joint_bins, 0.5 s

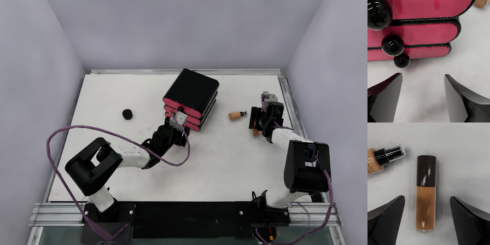R joints -6 92 44 7 -1 -2, 398 -342 62, 76 -6 -65, -7 -100 1, 60. L joints -45 97 37 40 -11 -6, 336 16 97, 80 -51 -33, -53 -85 2, 60. Camera -147 7 965, 51 0 -86, 0 -100 0

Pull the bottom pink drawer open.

128 128 128 128 128 128 174 138 150 118 167 128 131 174
